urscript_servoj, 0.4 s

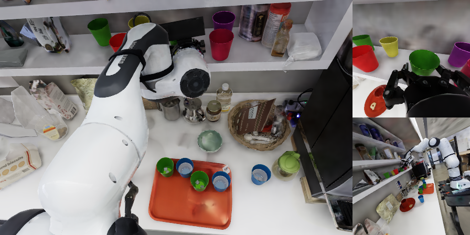R joints -12 11 3 -100 79 162 93, 783 -120 539, 91 18 -38, 20 -98 0, 88. Camera 138 -199 1029, 56 12 -82, 7 -99 -11
servoj([-0.2018, 0.1900, 0.0576, -1.7392, 1.3829, 2.8305, 1.6181])
rq_move(1)

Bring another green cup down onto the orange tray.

servoj([-0.1786, 0.1813, 0.0375, -1.7467, 1.2637, 2.8540, 1.7540])
